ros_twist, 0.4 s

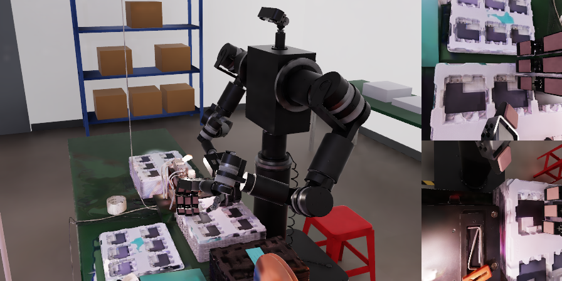R 225 21 113, -75 48 -46, 66 59 -45, 94, tips -33 88 165, 24 182 203, 18 209 180, 16 231 153. L 424 194 134, -66 -37 -65, -72 55 42, 53, tips -24 -98 158, -25 -152 166, -32 -174 142, -32 -191 113. Camera 906 1610 985, -32 -88 -34, -94 34 0

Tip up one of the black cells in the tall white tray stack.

right_twist: {linear: {x: 0.000, y: 0.000, z: 0.000}, angular: {x: 0.00, y: 0.00, z: 0.00}}
right_gripper: {position: 0.094}
right_thumb: {thumb_x: 0.000, thumb_y: 0.000, thumb_z: 0.000}
right_index: {index_x: 0.000, index_y: 0.000, index_z: 0.000}
right_middle: {middle_x: 0.000, middle_y: 0.000, middle_z: 0.000}
right_ring: {ring_x: 0.000, ring_y: 0.000, ring_z: 0.000}
left_twist: {linear: {x: 0.000, y: 0.001, z: -0.019}, angular: {x: 0.00, y: 0.00, z: 0.00}}
left_gripper: {position: 0.053}
left_thumb: {thumb_x: 0.000, thumb_y: 0.000, thumb_z: 0.000}
left_index: {index_x: 0.000, index_y: 0.000, index_z: 0.000}
left_middle: {middle_x: 0.000, middle_y: 0.000, middle_z: 0.000}
left_ring: {ring_x: 0.000, ring_y: 0.000, ring_z: 0.000}
